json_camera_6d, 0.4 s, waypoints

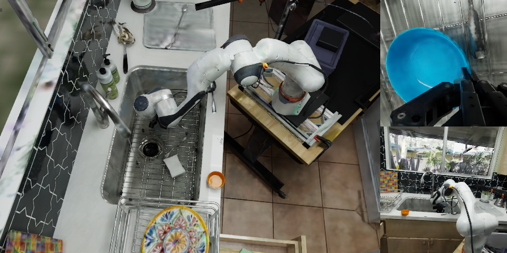R -174 -39 1633, 11 17 98, -30 94 -14, 4. Camera 1492, 0 -46 -89
{"arm": {"position": [-0.174, -0.039, 1.633], "rotation": [0.948, 0.280, -0.152, -0.301, 0.944, -0.136], "gripper": 0.004}}

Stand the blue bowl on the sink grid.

{"arm": {"position": [-0.175, -0.039, 1.633], "rotation": [0.949, 0.280, -0.147, -0.300, 0.944, -0.135], "gripper": 0.003}}
